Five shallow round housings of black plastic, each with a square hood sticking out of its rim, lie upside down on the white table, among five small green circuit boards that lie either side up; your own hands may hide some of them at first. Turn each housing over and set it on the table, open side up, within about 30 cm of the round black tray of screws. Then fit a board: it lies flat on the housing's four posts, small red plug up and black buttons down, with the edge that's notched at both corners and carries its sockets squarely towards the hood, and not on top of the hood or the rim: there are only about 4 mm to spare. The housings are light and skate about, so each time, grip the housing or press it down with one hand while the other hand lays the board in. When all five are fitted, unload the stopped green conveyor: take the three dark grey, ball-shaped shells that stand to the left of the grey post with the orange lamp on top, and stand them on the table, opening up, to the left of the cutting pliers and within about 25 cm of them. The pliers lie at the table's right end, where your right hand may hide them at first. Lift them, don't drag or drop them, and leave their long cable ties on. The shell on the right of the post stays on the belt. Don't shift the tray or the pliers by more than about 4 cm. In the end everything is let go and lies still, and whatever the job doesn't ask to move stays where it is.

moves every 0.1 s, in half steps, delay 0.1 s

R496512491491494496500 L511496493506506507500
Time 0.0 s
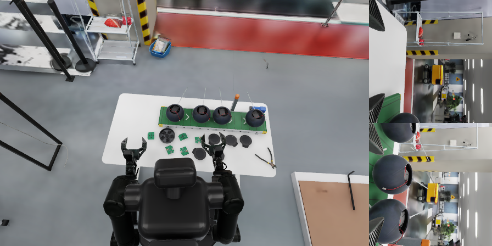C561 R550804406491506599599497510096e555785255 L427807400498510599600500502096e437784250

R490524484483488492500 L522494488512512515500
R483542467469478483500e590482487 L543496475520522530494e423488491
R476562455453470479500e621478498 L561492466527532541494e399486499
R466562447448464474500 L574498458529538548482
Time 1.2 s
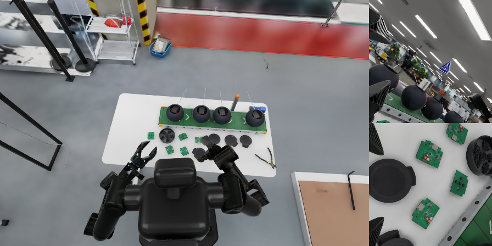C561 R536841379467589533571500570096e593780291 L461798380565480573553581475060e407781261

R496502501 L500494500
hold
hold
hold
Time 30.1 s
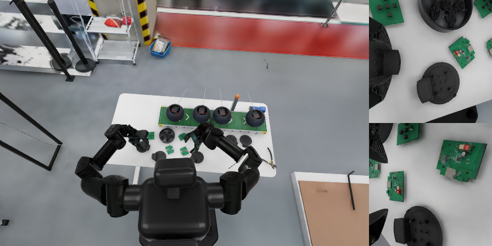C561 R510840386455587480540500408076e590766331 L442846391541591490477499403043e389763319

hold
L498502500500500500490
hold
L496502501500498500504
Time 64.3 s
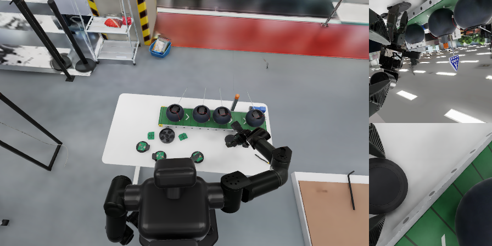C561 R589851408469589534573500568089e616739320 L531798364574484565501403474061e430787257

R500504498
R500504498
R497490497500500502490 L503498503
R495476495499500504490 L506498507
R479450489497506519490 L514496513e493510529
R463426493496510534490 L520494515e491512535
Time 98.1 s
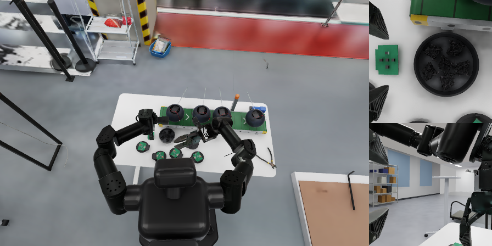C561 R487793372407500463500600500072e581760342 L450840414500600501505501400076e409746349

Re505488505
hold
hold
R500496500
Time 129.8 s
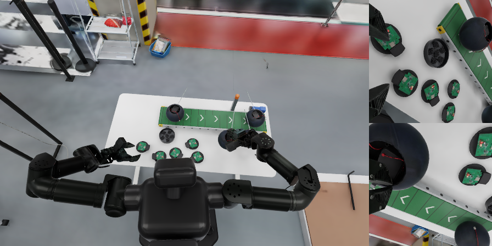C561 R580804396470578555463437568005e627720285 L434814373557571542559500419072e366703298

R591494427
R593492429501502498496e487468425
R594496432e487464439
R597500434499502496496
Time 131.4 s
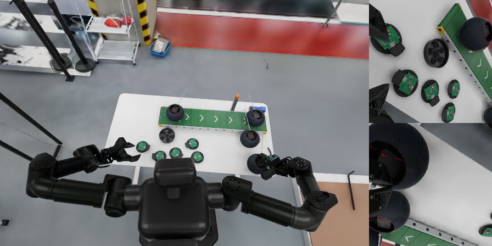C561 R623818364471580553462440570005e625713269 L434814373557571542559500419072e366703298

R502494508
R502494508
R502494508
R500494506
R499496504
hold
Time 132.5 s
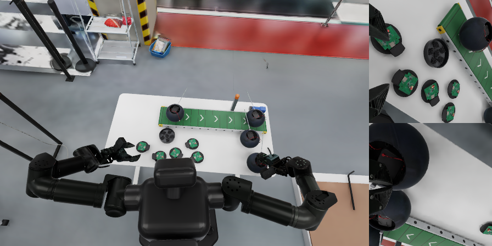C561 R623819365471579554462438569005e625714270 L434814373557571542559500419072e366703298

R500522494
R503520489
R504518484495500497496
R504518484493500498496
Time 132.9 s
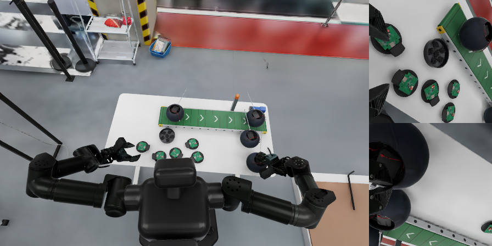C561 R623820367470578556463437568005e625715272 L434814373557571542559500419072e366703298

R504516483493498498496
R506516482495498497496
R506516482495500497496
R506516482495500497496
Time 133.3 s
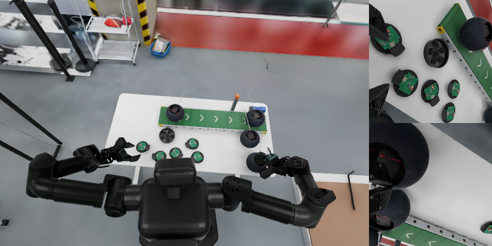C561 R622820367470578555462437568005e625715272 L434814373557571542559500419072e366703298

R506514482495500497496
R506514482495500497496
R506514482495500497496
R506514482493500498496
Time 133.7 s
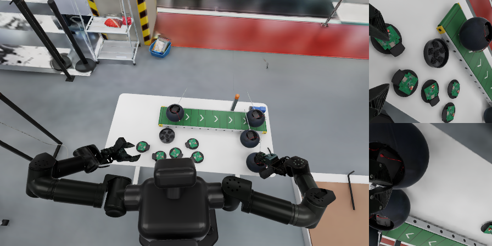C561 R622820367470578555462437568005e625715272 L434814373557571542559500419072e366703298

R506514482493500498496
R506514484
R506514484
R506514484
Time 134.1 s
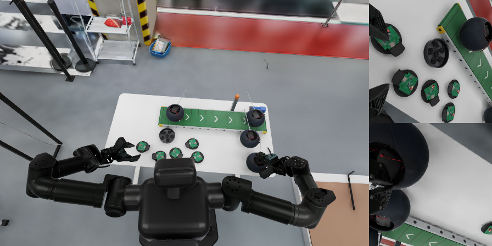C561 R622820367471578555462438568005e625715272 L434814373557571542559500419072e366703298

R507512486496500499514
R505512486496500499506
R504508491495500497509
R500502498498500499505
R500498500
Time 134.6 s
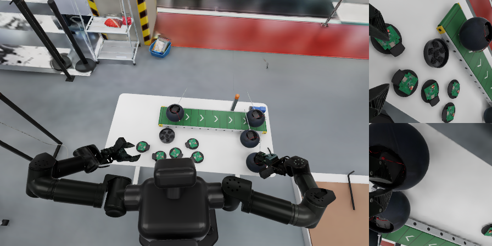C561 R623821367471579554462439569013e625715272 L434814373557571542559500419072e366703298

R500494500
R502486493
R505482486
R506472482
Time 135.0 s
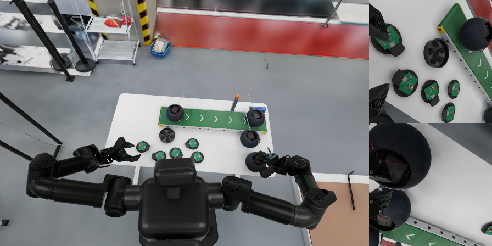C561 R623818366471579554462439570015e625714270 L434814373557571542559500419072e366703298

R505462478
R486460493500498500500
R465464509
R430474534500494500500
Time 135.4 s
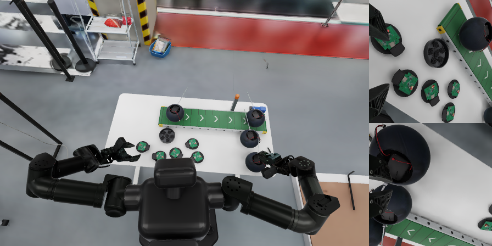C561 R620810365471579553462439570015e624712267 L434814373557571542559500419072e366703298

R412484550502494500500
R391490559502492501500e509496535
R385494560501492504500e512500546
R382500557499490502500
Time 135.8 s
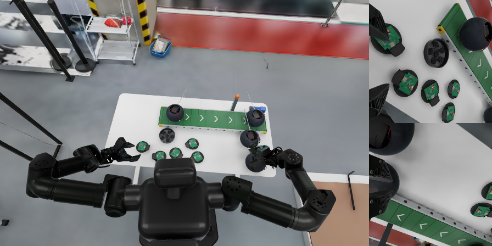C561 R602807378469578554460438567015e625712271 L434814373557571542559500419072e366703298

R385498558500490502500
R384494563500492502500
R386494562500492502500
R382494563502490501500
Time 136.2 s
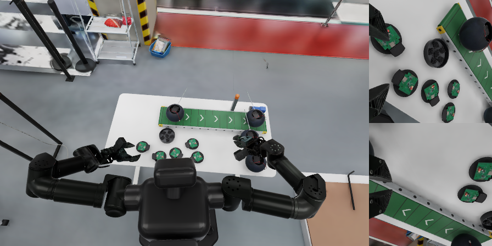C561 R580806391467578553458437566015e627717285 L434814373557571542559500419072e366703298

R386496562502492501500
R383494561500492502500
R385494560500492502500
R386492562502492501500
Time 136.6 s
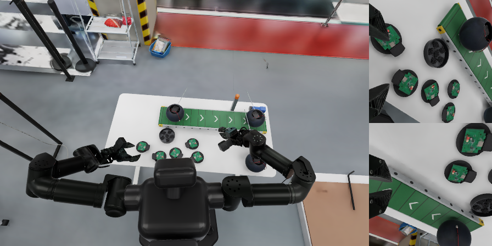C561 R557804405464577553456436563015e625723303 L434814373557571542559500419072e366703298

R388496564502492501500
R388494564500492502500e456546596
R390494563500492502500e449550590
R390498563502494501500
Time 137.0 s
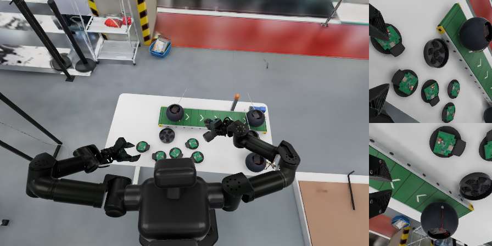C561 R535802419460576552454435560015e616730323 L434814373557571542559500419072e366703298

R392500563500494500500
R388496564500492502500
R392492569502494501500
R393496567502494500500
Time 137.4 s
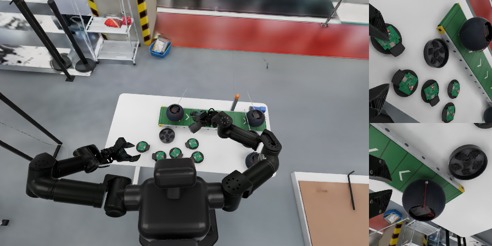C561 R513802433458575551452434558015e601736340 L434814373557571542559500419072e366703298

R393494565
R405496557502496501500e410520552
R416496550502494501500e417518540
R445504535
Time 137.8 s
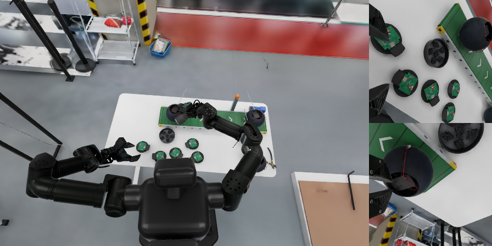C561 R493800445455574551451433555015e585738352 L434814373557571542559500419072e366703298

R464504522
R484502510
R494502501
hold
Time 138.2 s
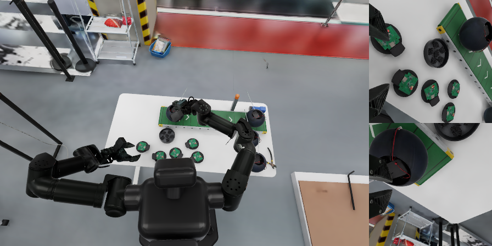C561 R489800448455574551451432555015e578739355 L434814373557571542559500419072e366703298

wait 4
R496514507
R491524515
R487534522
R484542525
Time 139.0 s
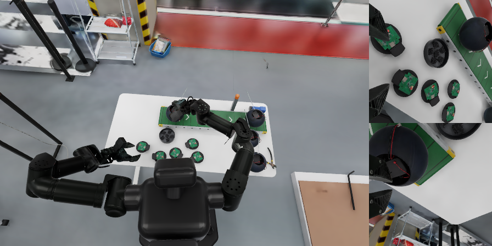C561 R487804451455574550450432554015e574740356 L434814373557571542559500419072e366703298

R483540523
R486534518
R491526513
R494522508
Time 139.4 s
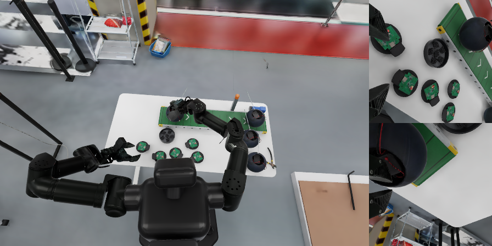C561 R484810455455574550450433555015e567742357 L434814373557571542559500419072e366703298

R497514503498500500493
R500510500498500499493
R501508498498500499487
R501506498498500500491
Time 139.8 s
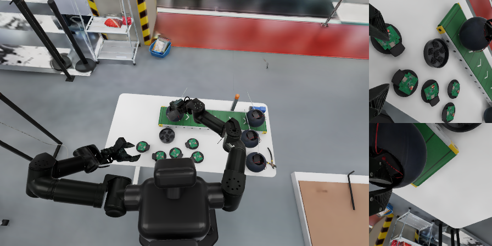C561 R483811456455574550450433555005e565742358 L434814373557571542559500419072e366703298

R501506496498500500495
R501506496500500500495
R501506496500500500495
R501506498
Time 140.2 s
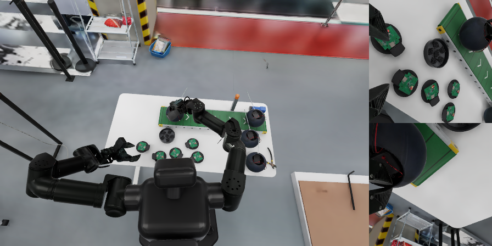C561 R483811456455574550450433555005e565742358 L434814373557571542559500419072e366703298

R501504498
R501504498
R501504498
R501504498
R503498495
R503492495
R512480491
R523470486
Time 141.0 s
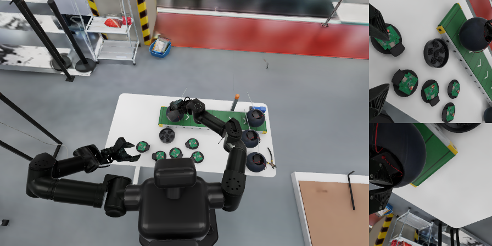C561 R483810454455574550450433555005e569742357 L434814373557571542559500419072e366703298

R547468474500502500495
R562466468
R581474454500500500495
R593480445
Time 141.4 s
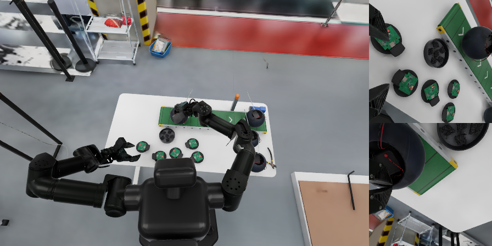C561 R496808445456576548449435556005e583741351 L434814373557571542559500419072e366703298

R599484442
R599484442502502501496
R601486441502500500496
R601484443e581488421
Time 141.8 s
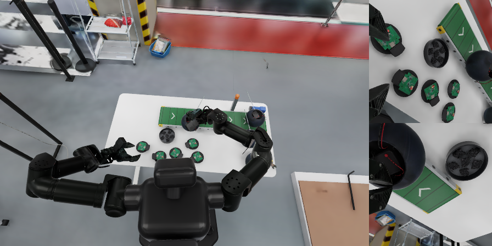C561 R517809430457578546448437558005e603738338 L434814373557571542559500419072e366703298

R599482444502502500496e574484417
R597480444
R596480447
R600480446504500501496
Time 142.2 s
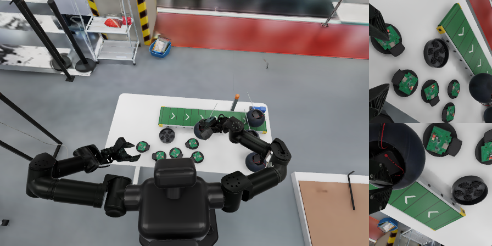C561 R538809416458579545448438559005e617733321 L434814373557571542559500419072e366703298

R602482445
R602484445502502500496
R602488445
R602486445502500500496
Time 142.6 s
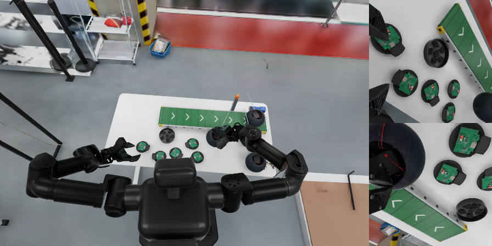C561 R559809402458579544447439559005e625724304 L434814373557571542559500419072e366703298

R603488445503500497496
R604490448503504497496
R588502457
R572512467
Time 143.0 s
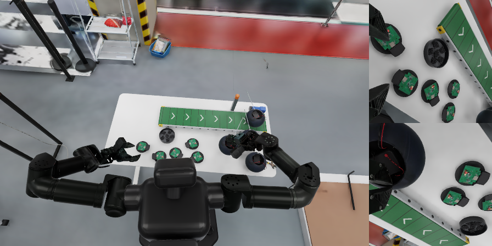C561 R579811388459580544446440559005e627717291 L434814373557571542559500419072e366703298

R545520482502500500496
R528524495
R508516506
R497510511
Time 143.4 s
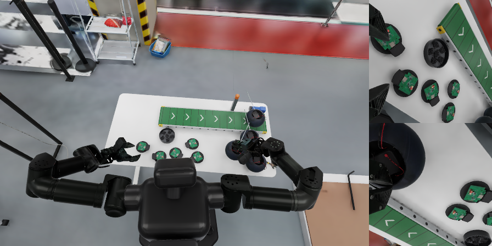C561 R586817384460581543446441560005e627716289 L434814373557571542559500419072e366703298

R496498516
R498490515
R498486515
R498486515
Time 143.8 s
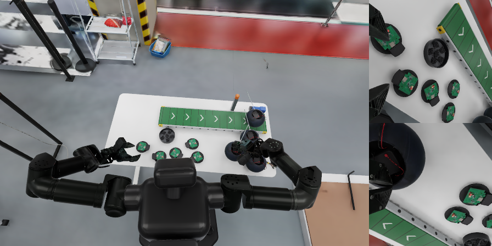C561 R585819384460581543446441560005e627716290 L434814373557571542559500419072e366703298

R499488513
R500490508
R499494504
R501496504
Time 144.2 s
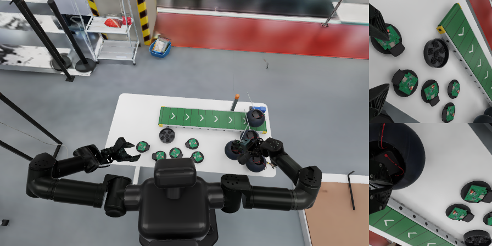C561 R585817385460580544446440559005e627716290 L434814373557571542559500419072e366703298

R500498502
hold
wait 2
R504506501493500498496
R509512502484500496496
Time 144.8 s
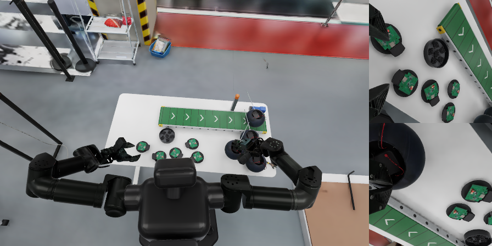C561 R586818385460581543446442560005e627717291 L434814373557571542559500419072e366703298

R510518506480500495496
R508520508480500493496
R504514507488500495496
R500506506
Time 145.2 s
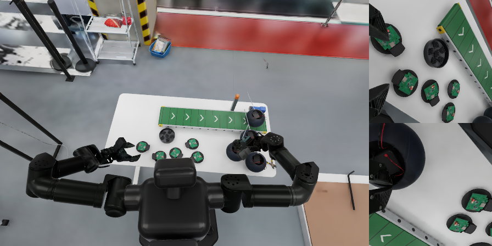C561 R587821386464588532444452567005e627720295 L434814373557571542559500419072e366703298

hold
hold
hold
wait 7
R500502498498500500514
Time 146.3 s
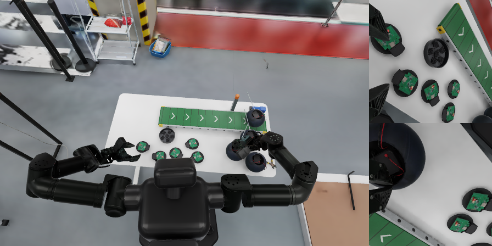C561 R587821386464587532444452567005e627720296 L434814373557571542559500419072e366703298

R500500498498500500507
R500498498500500500509
R498496499500500500505
R503486495
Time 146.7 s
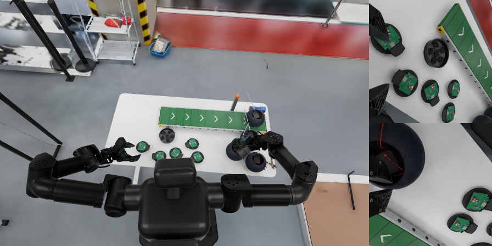C561 R587821387464588532444452567014e627720296 L434814373557571542559500419072e366703298

R508480492
R515466488
R516456483
R521438484500500500526
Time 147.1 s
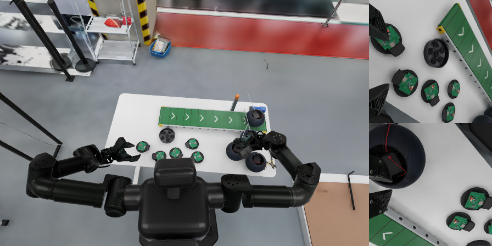C561 R589815384464588532444452567015e627717292 L434814373557571542559500419072e366703298

R518428483500500500526
R519418487502502500540
R517414487502500500530
R517416487500500500531
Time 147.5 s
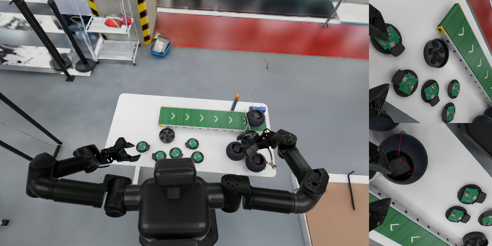C561 R593799381464588531444452567055e627712285 L434814373557571542559500419072e366703298

R518422489500500500519
R513442493502500500511
R511460495e497478486
R503482495e497484495
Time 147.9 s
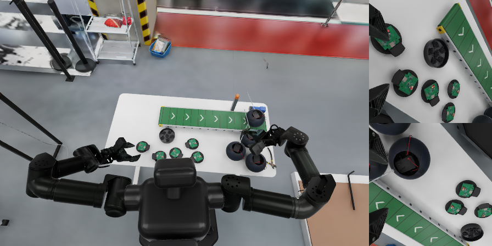C561 R595786380464587533444452567074e626709281 L434814373557571542559500419072e366703298

R501498496
R499504494
R499502496
R501502496
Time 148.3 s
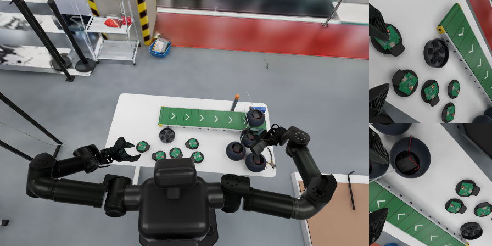C561 R596785379464587532444452567074e626707281 L434814373557571542559500419072e366703298

hold
hold
hold
hold
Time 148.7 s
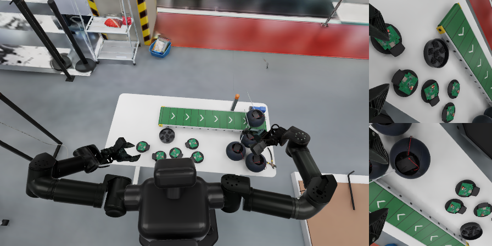C561 R596785379464587532444452567074e626707280 L434814373557571542559500419072e366703298

hold
hold
hold
hold
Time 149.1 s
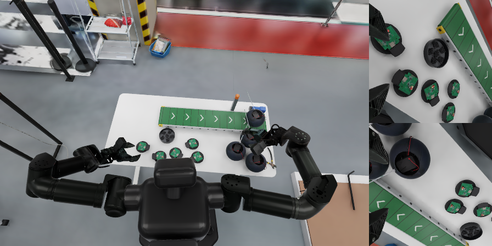C561 R596785379464587532444452567074e626707280 L434814373557571542559500419072e366703298

hold
hold
hold
hold
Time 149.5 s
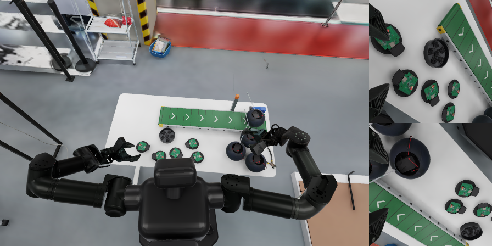C561 R596785379464587532444452567074e626707280 L434814373557571542559500419072e366703298

done
